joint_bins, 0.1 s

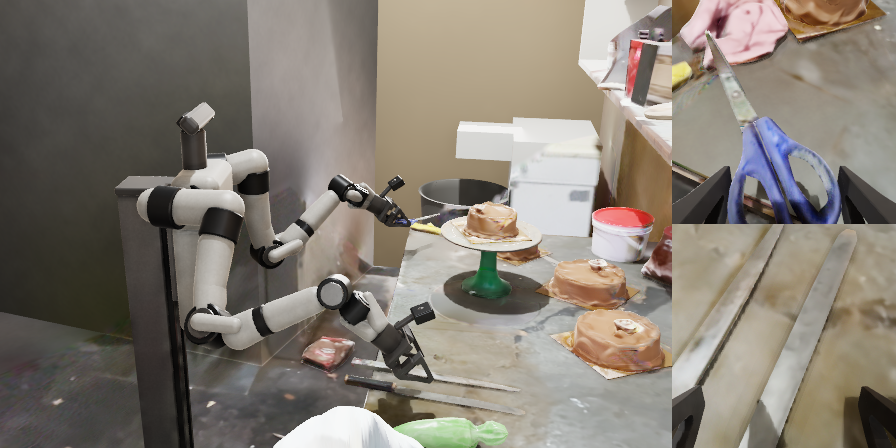R joints -1 38 21 -120 26 67 -24, 577 -364 78, 72 14 -68, 18 -98 -1, 84. L joints 0 1 34 -128 -24 68 -39, 559 441 111, 82 22 -53, 26 -96 0, 58. Torso joints 641. Base. Camera 479 -1684 871, -6 94 -34, 100 6 0

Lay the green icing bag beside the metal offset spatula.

118 135 124 145 126 128 121 240 128 128 128 128 128 128 128 122 128 128 128 128
